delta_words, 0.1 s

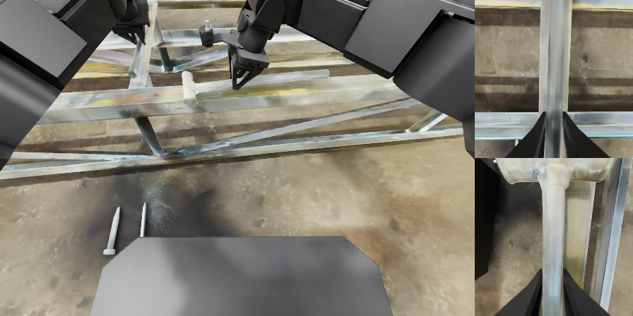R 4 343 403, -31 95 -11, -21 4 98, 21. L -259 347 566, -6 94 32, 99 1 15, 18. Base. Camera 764, 2 87 50, 100 -2 0

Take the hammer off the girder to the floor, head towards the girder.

R up 12 away 3 tipaway 1 close 21 L right 3 up 7 away 2 tipaway 1 close 18
